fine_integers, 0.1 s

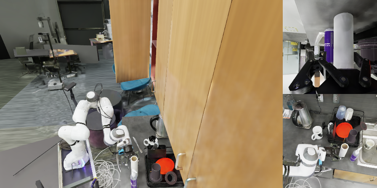R 353 -400 102, -10 -91 -41, 99 -11 1, 73. Camera 81 -1112 1205, 37 77 -51, 90 -43 0
35293,-39991,10226,16097,14374,-10350,7314

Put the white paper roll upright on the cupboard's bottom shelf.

36036,-41558,10279,15758,14298,-10586,3174
